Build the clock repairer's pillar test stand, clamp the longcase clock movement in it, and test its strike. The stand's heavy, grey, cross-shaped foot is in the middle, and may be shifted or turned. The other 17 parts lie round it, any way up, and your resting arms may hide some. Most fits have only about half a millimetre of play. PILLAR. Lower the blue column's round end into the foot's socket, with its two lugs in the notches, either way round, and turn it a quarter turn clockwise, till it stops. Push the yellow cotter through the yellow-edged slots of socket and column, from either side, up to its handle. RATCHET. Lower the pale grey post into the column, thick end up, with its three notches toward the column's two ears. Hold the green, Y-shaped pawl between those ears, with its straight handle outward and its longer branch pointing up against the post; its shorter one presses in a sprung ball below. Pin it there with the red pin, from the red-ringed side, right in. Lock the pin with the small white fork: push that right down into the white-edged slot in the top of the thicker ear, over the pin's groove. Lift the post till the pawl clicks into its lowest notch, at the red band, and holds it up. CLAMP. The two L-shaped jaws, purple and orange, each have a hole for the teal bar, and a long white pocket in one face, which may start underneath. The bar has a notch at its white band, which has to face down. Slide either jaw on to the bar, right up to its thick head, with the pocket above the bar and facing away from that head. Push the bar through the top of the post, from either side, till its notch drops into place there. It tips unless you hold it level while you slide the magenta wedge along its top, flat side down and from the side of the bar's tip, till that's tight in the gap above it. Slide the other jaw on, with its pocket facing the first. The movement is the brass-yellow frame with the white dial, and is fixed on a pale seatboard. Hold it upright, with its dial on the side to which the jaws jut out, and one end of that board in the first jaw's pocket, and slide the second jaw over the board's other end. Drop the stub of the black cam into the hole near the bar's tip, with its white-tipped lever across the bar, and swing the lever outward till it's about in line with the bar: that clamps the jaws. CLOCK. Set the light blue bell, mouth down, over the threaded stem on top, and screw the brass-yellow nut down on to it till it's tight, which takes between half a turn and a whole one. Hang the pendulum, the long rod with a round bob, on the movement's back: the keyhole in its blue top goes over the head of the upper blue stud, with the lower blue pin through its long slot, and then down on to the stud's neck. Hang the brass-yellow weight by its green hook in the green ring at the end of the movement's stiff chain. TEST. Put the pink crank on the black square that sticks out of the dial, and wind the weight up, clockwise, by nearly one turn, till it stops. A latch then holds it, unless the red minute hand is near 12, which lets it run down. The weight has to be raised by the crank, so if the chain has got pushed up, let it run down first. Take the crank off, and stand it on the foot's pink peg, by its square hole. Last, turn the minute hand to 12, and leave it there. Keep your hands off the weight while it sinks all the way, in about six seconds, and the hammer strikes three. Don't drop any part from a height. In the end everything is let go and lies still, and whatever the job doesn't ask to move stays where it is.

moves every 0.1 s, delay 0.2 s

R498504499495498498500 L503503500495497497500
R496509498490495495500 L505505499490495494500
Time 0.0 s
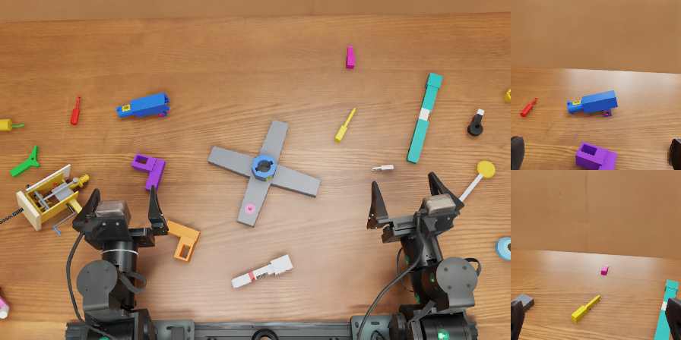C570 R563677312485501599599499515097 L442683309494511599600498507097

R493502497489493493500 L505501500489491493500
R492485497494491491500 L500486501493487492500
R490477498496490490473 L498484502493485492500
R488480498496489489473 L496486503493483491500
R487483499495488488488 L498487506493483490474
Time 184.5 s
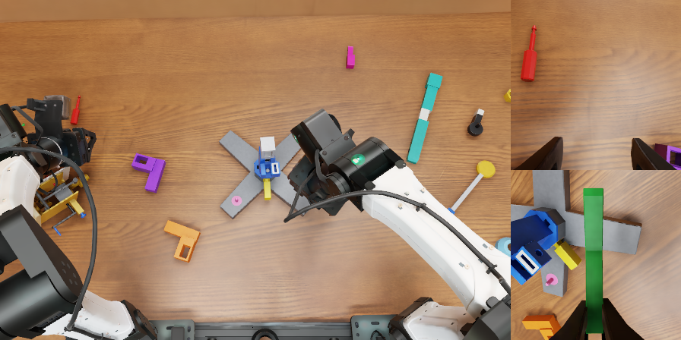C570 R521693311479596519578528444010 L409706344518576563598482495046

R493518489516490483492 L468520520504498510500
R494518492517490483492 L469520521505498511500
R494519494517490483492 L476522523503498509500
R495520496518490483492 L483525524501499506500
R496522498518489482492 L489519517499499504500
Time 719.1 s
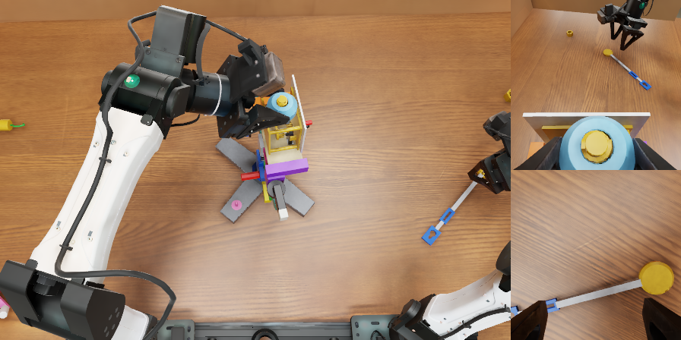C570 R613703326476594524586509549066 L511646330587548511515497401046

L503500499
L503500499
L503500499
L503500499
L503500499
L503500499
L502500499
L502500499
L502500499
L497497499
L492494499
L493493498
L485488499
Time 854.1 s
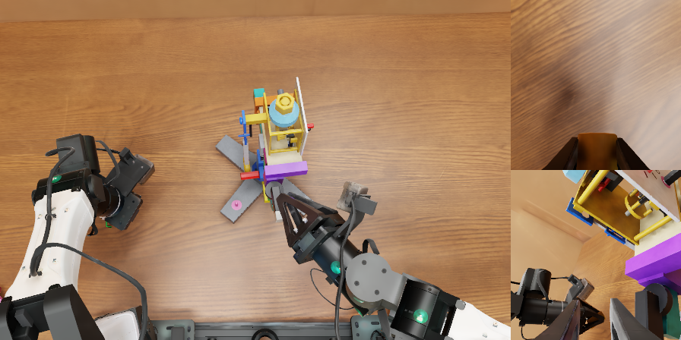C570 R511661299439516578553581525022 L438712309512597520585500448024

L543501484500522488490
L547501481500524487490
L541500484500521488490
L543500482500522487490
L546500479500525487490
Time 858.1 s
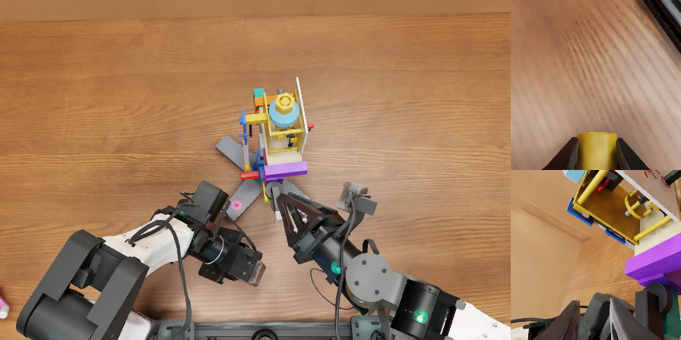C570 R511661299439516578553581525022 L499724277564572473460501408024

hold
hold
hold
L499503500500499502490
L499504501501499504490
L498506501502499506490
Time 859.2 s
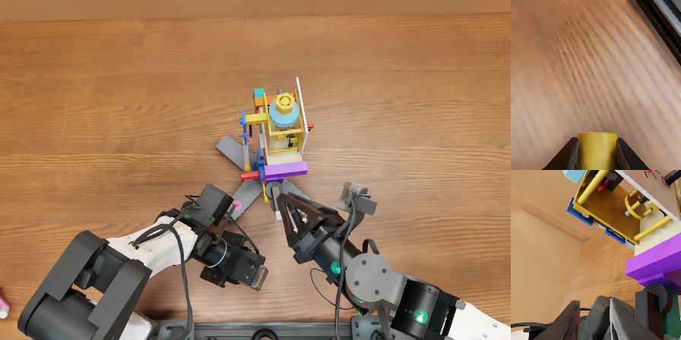C570 R511661299439516578553581525022 L500725275561574472459499409024

L497503505503498503490
L497503505503498503490
L497503505503498503490
L497503505502499503490
L497503505502499503490
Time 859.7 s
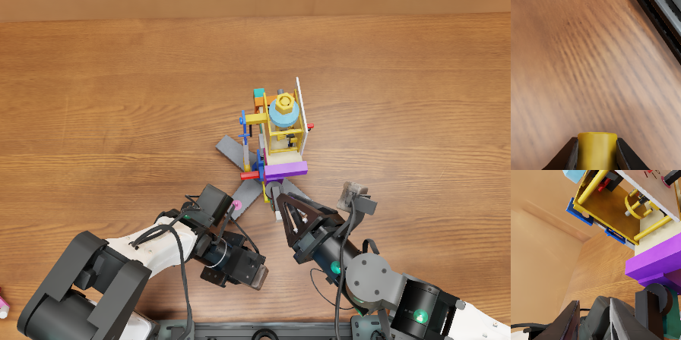C570 R511661299439516578553581525022 L500725275562574472460499409024

L497503504502499503490
L498502504502499502490
L498502503502499502490
L498502503
L498502502
L499502501
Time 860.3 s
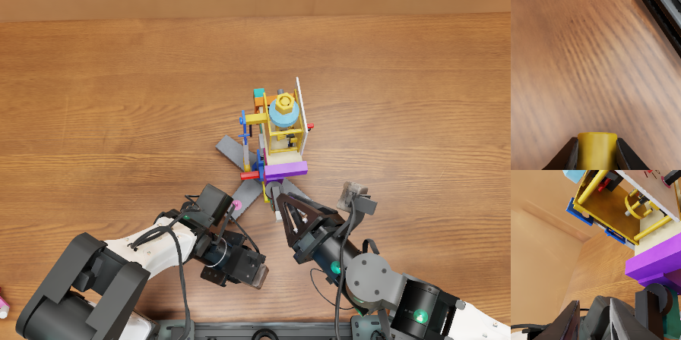C570 R511661299439516578553581525022 L500725276561574473460500408024

L499502501
L498502501
L498502501
L499502501
L499502501
L498502501
L498502500
L499502500
L499501500500500501522
L499501500500500500522
L500499499499500499518
L502497494496501498500
L502497494496501498500
L502497495497501497500
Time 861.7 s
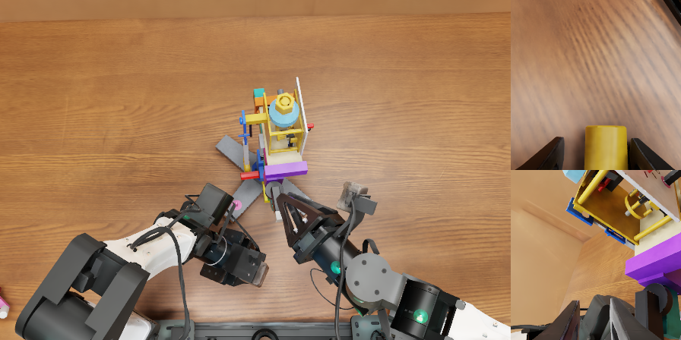C570 R511661299439516578553581525022 L499726278559577477461502408045

R491495501500497494534 L502497496498501498500
R482489502501495488534 L502497496498501498500
R474481502502492484515 L495489500498500498500
R471482502503490482500 L489480505
R471487500503489481500 L484471517503499496500
R472489500503489482500 L486464531509499494500
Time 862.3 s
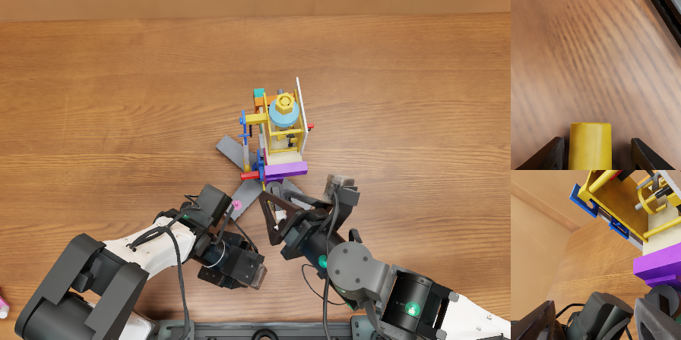C570 R507660300439524575562574526055 L498726276558577474461498408045

R479491499503491487500 L493469531511501493500
R482493498502491489500 L495474536512501493500
R483496498502491488500 L493476540511499494500
R481497499502491488500 L491476546511498495500
R481499498501491487500 L492479548510498496500
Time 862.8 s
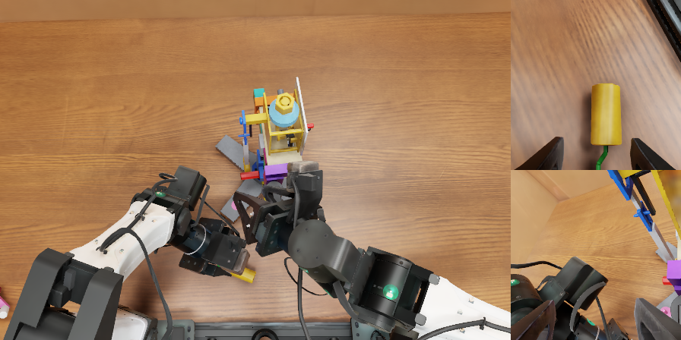C570 R497660300438541567575557535055 L489717282559577475465497406045

R482500498501491487500 L493483548509498497500
R482500498501491488500 L493484549508497497500
R483503497501491488500 L493486549508497497500
R484505497500490487500 L493487550508496497500
R484505497500490487500 L494487550507496497500
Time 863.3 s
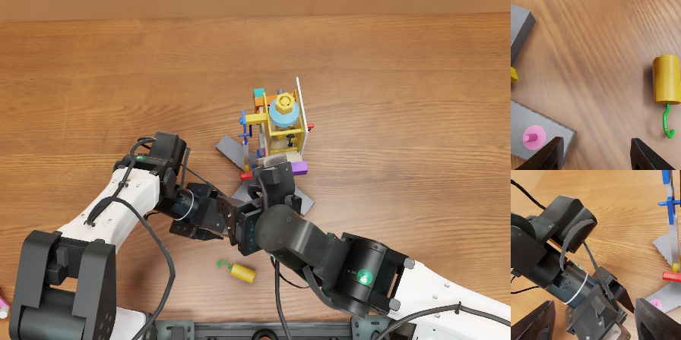C570 R491663299440554560580542542055 L485711299561578485470505405045

R485506497500490488500 L494487549507496498500
R486507496499490488500 L495488550507496498500
R487509495499490488500 L495488550507495498500
R489503497500493493500 L496491535506496498500
R489506496499492491500 L496490535506495498500
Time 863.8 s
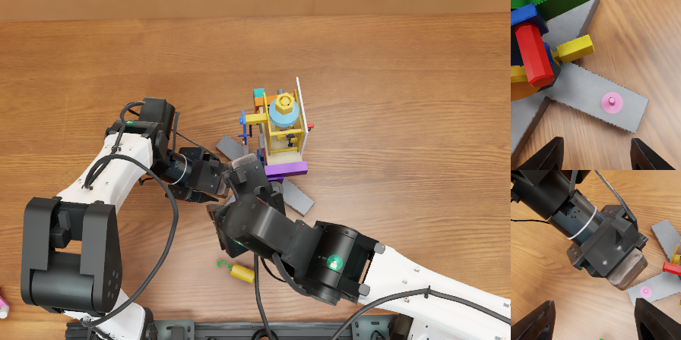C570 R486668298446567551582527551055 L482709318562578494475512404045

R490510495498491488500 L495489541507494497500
R489510496498491489500 L495488541507493497500
R490514494498490488500 L497490528505494497500
R490517492497488486500 L500491516502496498500
R491522491495487483500 L501492512502497498500
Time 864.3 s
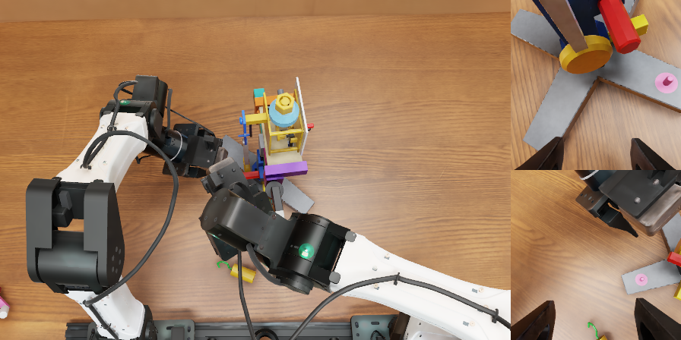C570 R484674297453577543580516558055 L480707330562578501480518404045

R492525490494486483500 L500493511502498498500
R494524489494485483500 L500493510502498498500
R496524488493485484500 L501493510502498498500
R497524487493485484500 L501494508501498498500
R499525487492486484500 L501496505
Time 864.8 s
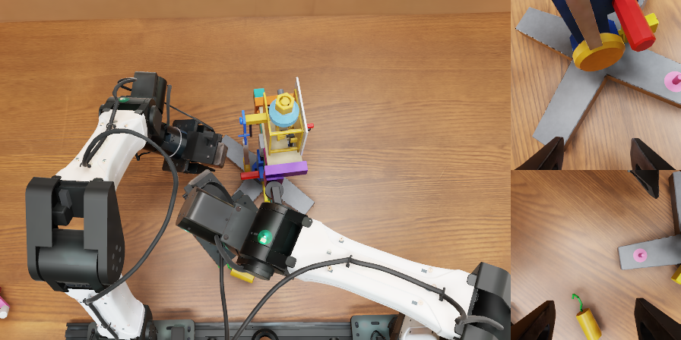C570 R484686293470591529573502569055 L480706332562578503481519404045

R501525486491486484500 L501498503
R503525485490486484500 L501498501
R505524484490486484500
R506523484489486485500
R508522484489487485500
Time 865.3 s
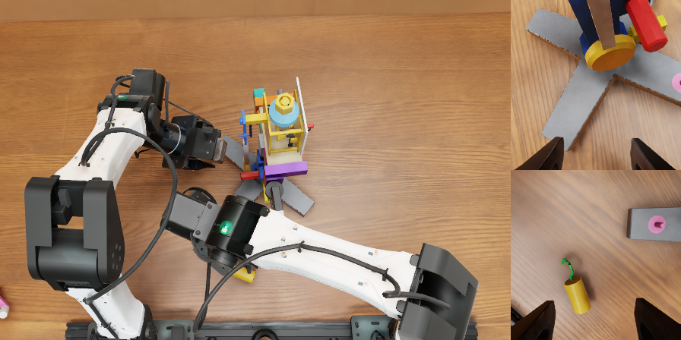C570 R487697287491599513560495580055 L479705333563577504483519403045

R509521484488488485500
R509519484488489487500
R508516486489491489500
R507512488491492491500
R504511491494494494500
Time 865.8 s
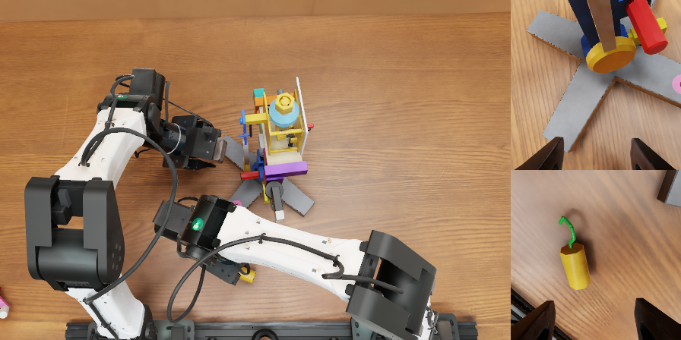C570 R493707281513599498547496588055 L480705333564577504483519403045

R502511493496496497500
R502510495497497498500
R503512495497498497500
R506514494497498496500
R507516493497498495500
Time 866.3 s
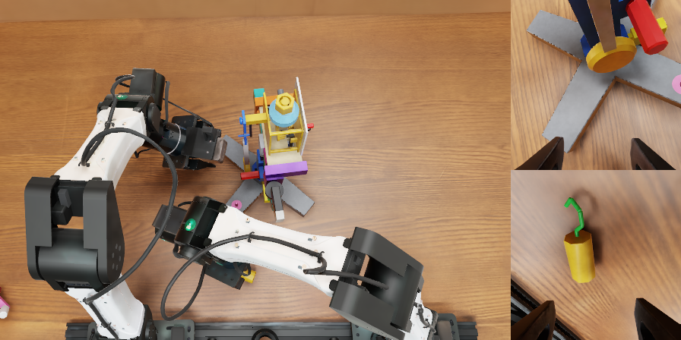C570 R494709279519598493542498591055 L480705333564577504483519403045

R507516494497498496500
R506513495497499497500
R505510495497499497500
R504509496498499497500
R504508496498499497500
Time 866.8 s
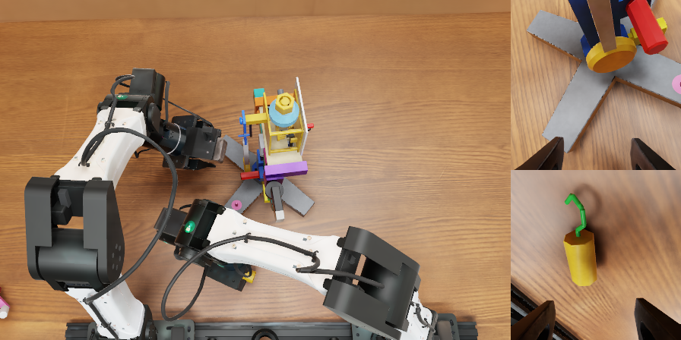C570 R495712278521597492541499591055 L480705333564577504483519403045

R504508496498499497500
R504508497498499497500
R504507497
R503504497
R501501498
hold
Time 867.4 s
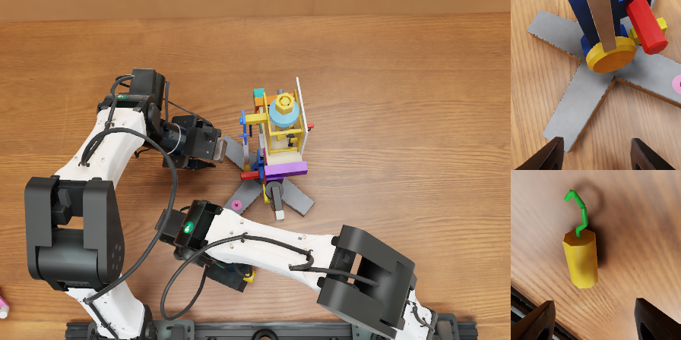C570 R496714278523597490540500592055 L480705333564577504483519403045

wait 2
R491503500501498500500
R483505499501495500500
R483511499501496501500
R486511502502497503500
R492507504502499503500
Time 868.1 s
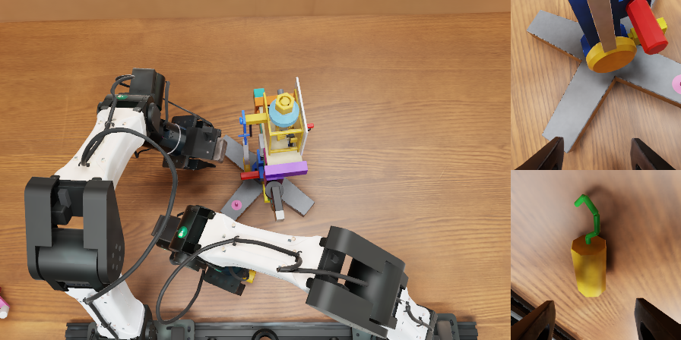C570 R495717276526596490537500593055 L480705333564577504483519403045

R498508503
R502510502
R504511501
R504509501
R502506502
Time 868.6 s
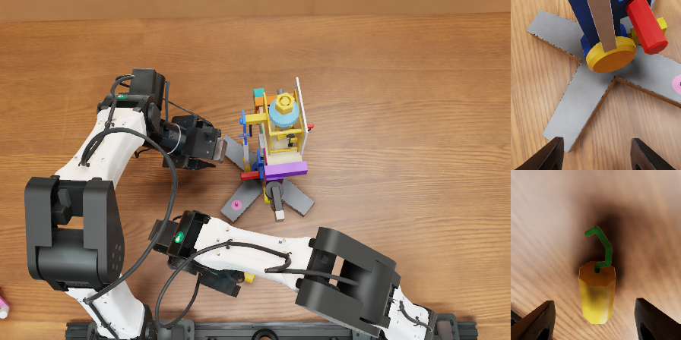C570 R493721276524597491536500593055 L480705333564577504483519403045

R502506502
R502507502
R503508501
R502505502
R501503502
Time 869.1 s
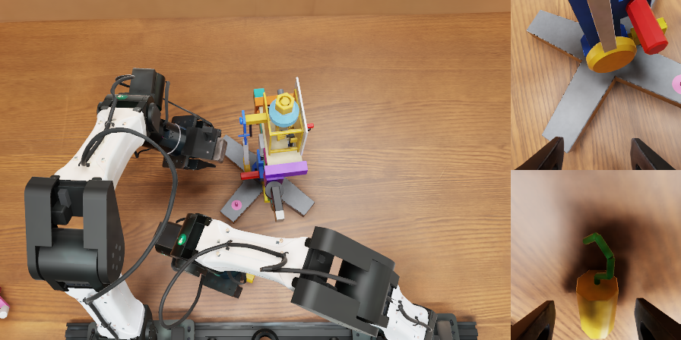C570 R493724276524597491536500593055 L480705333564577504483519403045

R500501502
R500501502
R500501502
R500501502
R501500502
hold
R501500501501500500460
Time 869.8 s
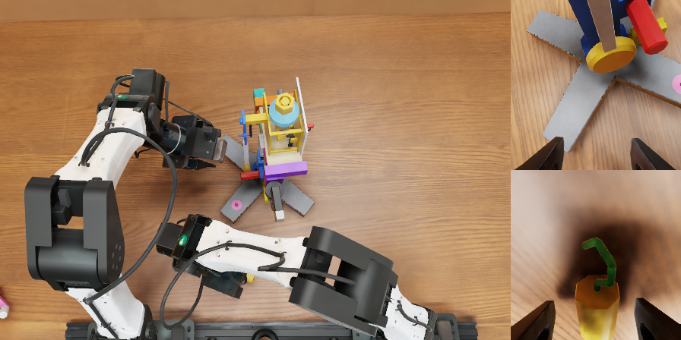C570 R493725275524597491536500593055 L480705333564577504483519403045

R500500501501500500460
R500499501501500500467
R500499501501500500477
R500499501501500500477
R500499501501500500477
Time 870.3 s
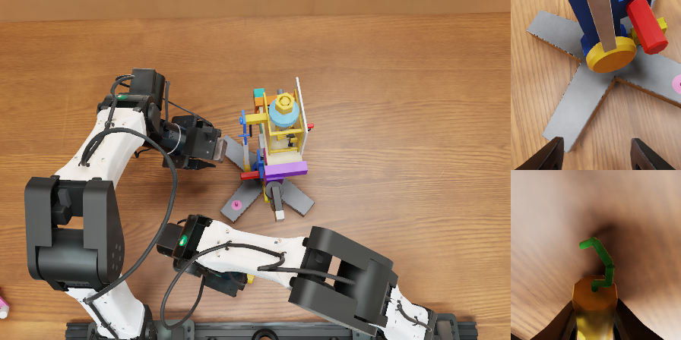C570 R494725276524597491536500593024 L480705333564577504483519403045

R500493500
R501487500500500500490
R499481501
R498476501
R494477502501501503490
R489479504501501506490
R488481504502501506490
R489481504501501506490
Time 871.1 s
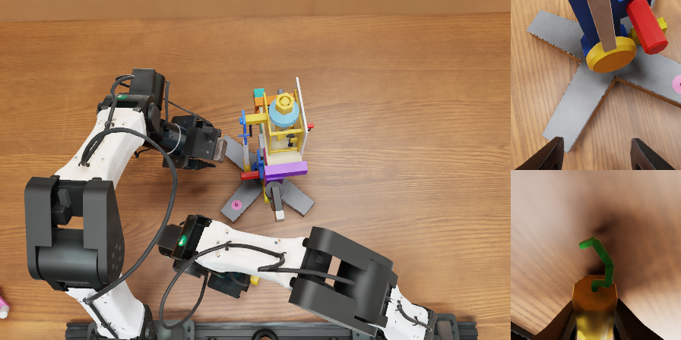C570 R496724275528595490535499594024 L480705333564577504483519403045

R489481504501501506490
R489481504501501506490
R490484503501500506490
R493488502501500504490
R497494500
hold
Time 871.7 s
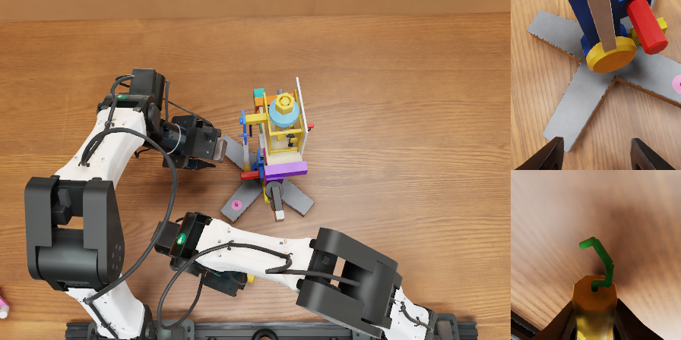C570 R494720276524597491535500594024 L480705333564577504483519403045

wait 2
R504501504500503501490
R507502507500505501490
R508503506500506501490
R509508505499505500490
R508513502499504499490
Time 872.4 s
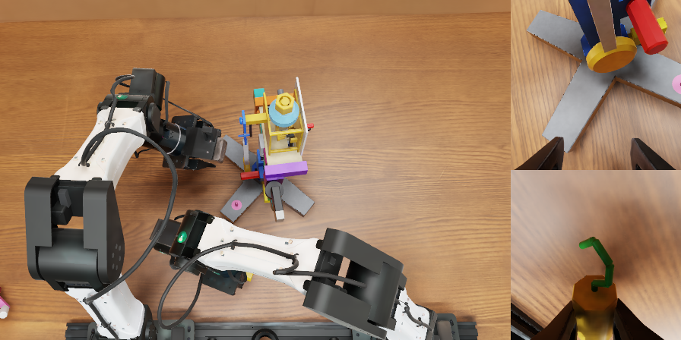C570 R493718276522597492536500593024 L480705333564577504483519403045

R507515500499503498490
R507516499499502498490
R508518499499502498490
R509517498498502497490
R509515498498502497490
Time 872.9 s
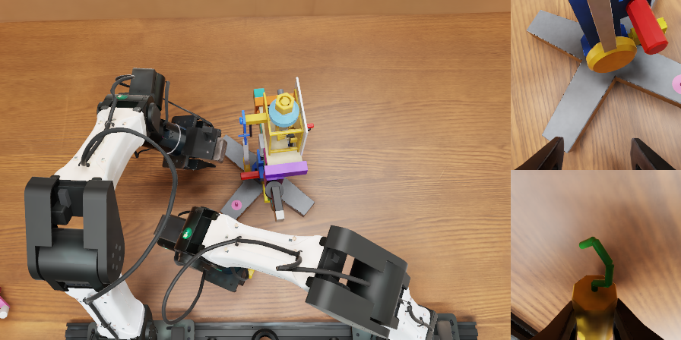C570 R493719278520598492538500592024 L480705333564577504483519403045

R508513499498502497490
R508513498498502497490
R509513498498502496490
R509513498498502496490
R507511499498502497490
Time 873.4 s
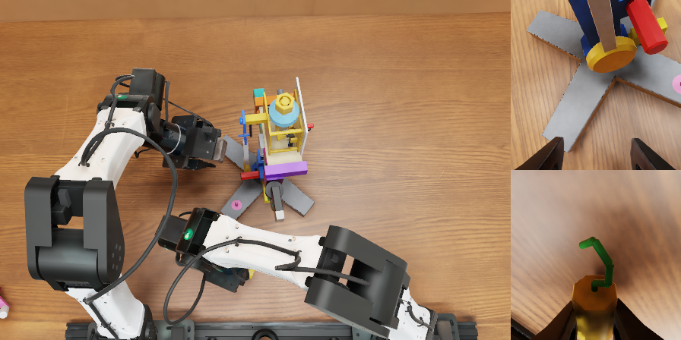C570 R494720277520598492538500592024 L480705333564577504483519403045

R505510500499502497490
R504508500
R503506499
R502503500
hold
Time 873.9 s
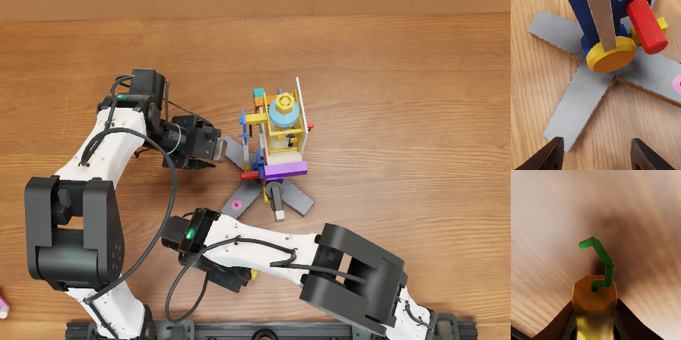C570 R495723277522597490540500592024 L480705333564577504483519403045

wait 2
R500502500
R500504500
R500505500
R500506500499499500490
R500504500
hold
